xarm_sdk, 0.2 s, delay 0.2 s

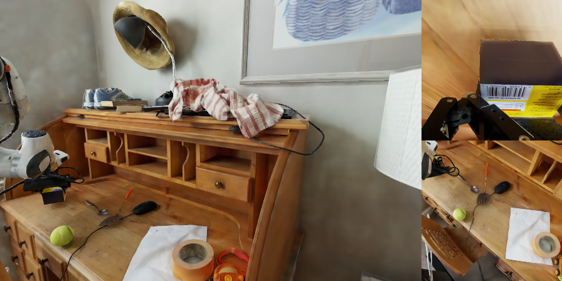R 490 442 49, 18 42 -89, -91 41 1, 75. Camera 246 -671 478, 77 61 -20, 63 -78 0
arm.set_servo_cartesian([490.1, 442.2, 48.7, 179.5, 27.3, -114.1])
arm.set_gripper_position(717)

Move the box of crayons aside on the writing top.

arm.set_servo_cartesian([479.1, 425.0, 63.6, 180.0, 26.1, -112.7])
arm.set_gripper_position(342)
